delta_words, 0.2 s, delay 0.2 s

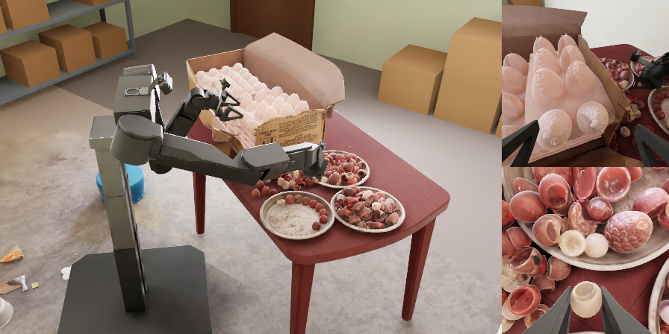R 252 1159 1617, 22 92 32, 89 -6 -45, 29. L -48 953 1791, 92 37 13, 14 1 -99, 99. Camera 1217, 0 56 83, 100 0 0

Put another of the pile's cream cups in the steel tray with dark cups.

R right 4 up 7 near 1 tipaway 1 close 5
